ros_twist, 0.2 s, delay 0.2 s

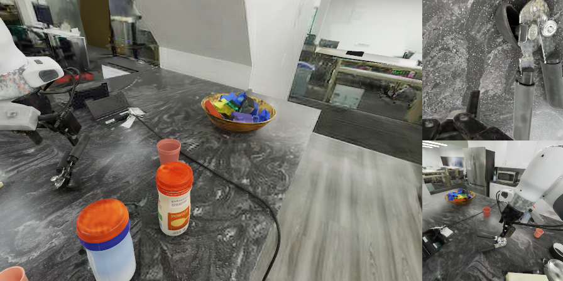R 512 269 134, 26 10 -96, -53 85 -6, 87. Camera 307 -281 462, 75 40 -52, 52 -85 9

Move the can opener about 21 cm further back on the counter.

twist: {linear: {x: 0.056, y: 0.039, z: -0.083}, angular: {x: 0.01, y: -0.05, z: 0.02}}
gripper: {position: 0.074}
